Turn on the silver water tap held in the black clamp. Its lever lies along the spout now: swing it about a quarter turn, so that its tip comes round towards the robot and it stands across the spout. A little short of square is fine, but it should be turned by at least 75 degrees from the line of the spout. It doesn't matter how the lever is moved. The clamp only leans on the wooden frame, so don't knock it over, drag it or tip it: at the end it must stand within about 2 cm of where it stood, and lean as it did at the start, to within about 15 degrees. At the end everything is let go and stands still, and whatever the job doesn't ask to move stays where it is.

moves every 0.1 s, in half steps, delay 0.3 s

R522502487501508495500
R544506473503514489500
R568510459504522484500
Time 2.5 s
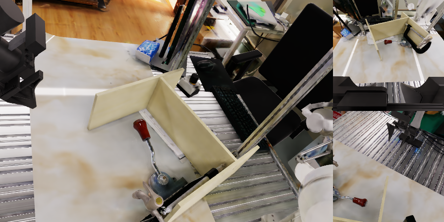C544 R464639371571567522528502404074

R582520450504526484500
R584534454503528486500
R586536453503528486500
R586532453504528484500
R585526451506528482500
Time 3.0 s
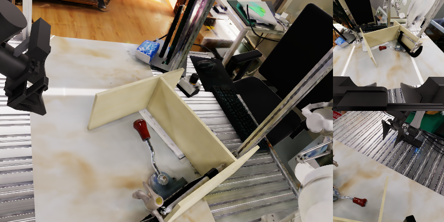C544 R473637365579560516519502402074

R587524450505530481500
R587526450505530481500
R584530449506530482500
R583530448506530482500
R583530445506530482500
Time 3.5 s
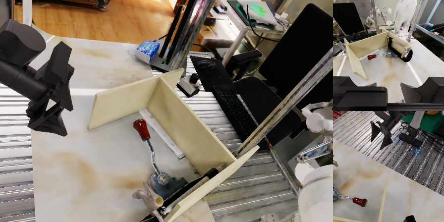C544 R489640357587550503503502400074

R580526447506530480500
R583520448506530480500
R581510449505530478500
R574502453505526478500
R564496459506524480500
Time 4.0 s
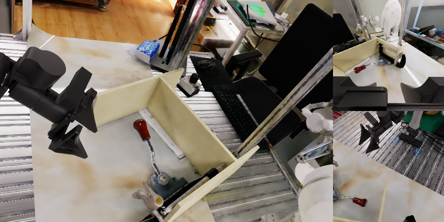C544 R504645348591541489486505401074

R553496463506520482500
R545498470505516485500
R537504473503514489500
R530510477503512493500
R526512477502512496500
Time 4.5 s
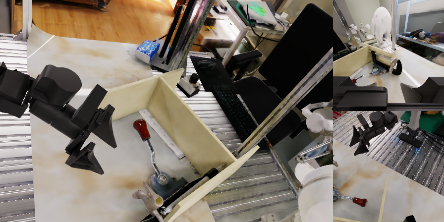C544 R516646341592532478474509404074

R524512478502510496500
R524514478502510496500
R523516479502510496500
R519518481503508498500
R512518486502506499500
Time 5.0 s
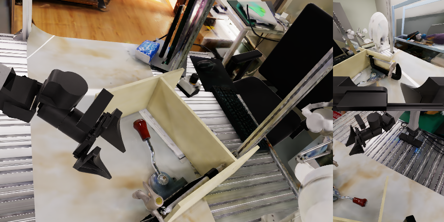C544 R521646339592527473469511405074

R509516488
R508514490
R508516490
R506518491
R506518491
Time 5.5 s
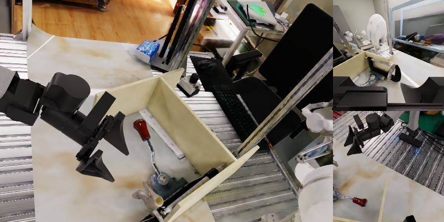C544 R523646338592526471467512406074

R503512493
R501504497
hold
R500496500
hold
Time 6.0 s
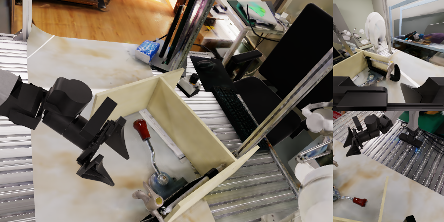C544 R524648336592527470466512407074

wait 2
R524502490500506500500
R548508478499512503500
R566516470498518504500
R558534465497520511500
R530544472499516514500
R520544476498514515500
R515540479498512515500
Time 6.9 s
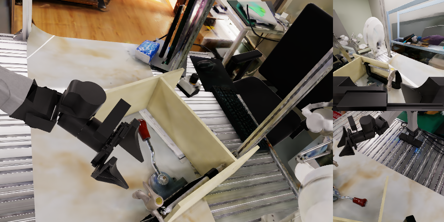C544 R533645334591522465462514409074

R523532479498510513500
R512532486500508512500
R506534487498506513500
R504536488498506513500
R508534490498506513500
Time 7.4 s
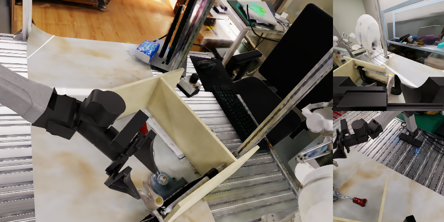C544 R541648330588523458455512412074

R508534490498506513500
R500534493498504513460
R494532494500504512460
R487530498500502512460
R484528500500502512461
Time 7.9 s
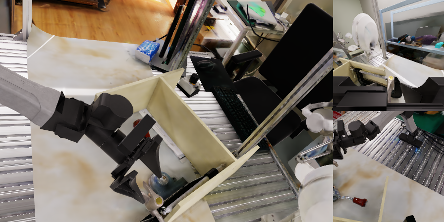C544 R544649328586524455452512413067

R483526503500500512482
R483526503500500512500
R481526504500500512500
R481526504500500512500
R481526504500500512500
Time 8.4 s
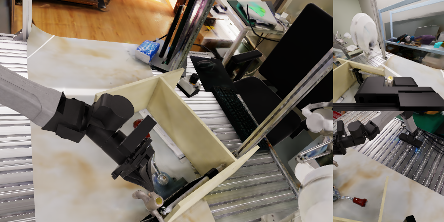C544 R544649328586524454451512414000

R480526505500500512500
R480526505500500512500
R481526504500500512500
R483526503498500513500
R485524502498500513500
R487524501498500513500
R488524500497500511500
R492524498499500510500
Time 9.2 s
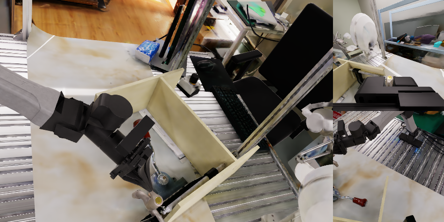C544 R543649328585524454450512414000

R493522497498500508500
R496522498498500508500
R497522499498500508500
R497520499500500507500
R497520499500500507500
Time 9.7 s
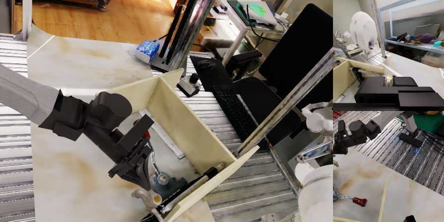C544 R542649329585526454450511414000

R497520499500500507500
R497520499500500507500
R497520499500500507500
R498518501499500505500
R497518499
R497518499
R499518498
R499518498
R499518498
R499518498
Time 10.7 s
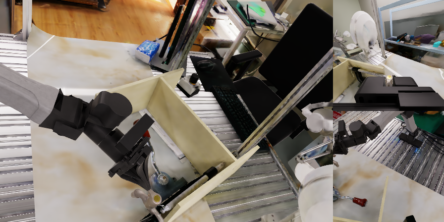C544 R541649329585526454450510414000

R499518498
R501518497
R503518493
R506518491
R507518489
R509516488
R511516487
R511516487
R511516487
R511516487
R511516487
R509518488
